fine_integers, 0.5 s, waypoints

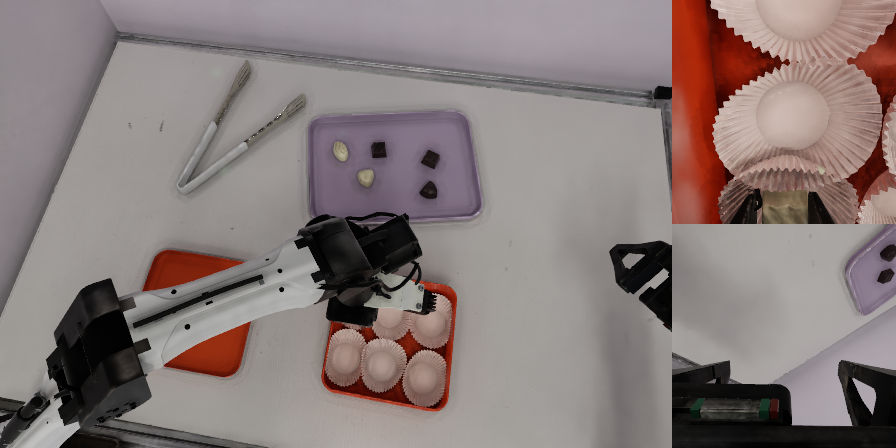R 345 -376 175, 65 12 -75, 33 84 43, 90. L 286 -23 39, 2 -17 -99, -100 4 -3, 25. Camera 131 -14 758, 36 7 -93, 15 -99 -1
34514,-37596,17508,6263,23777,4028,9020,28555,-2347,3914,20953,-21917,2057,2461

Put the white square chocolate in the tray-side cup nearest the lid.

34523,-37600,17522,6262,23771,4029,9020,28404,-2076,2248,21124,-21873,1570,1430
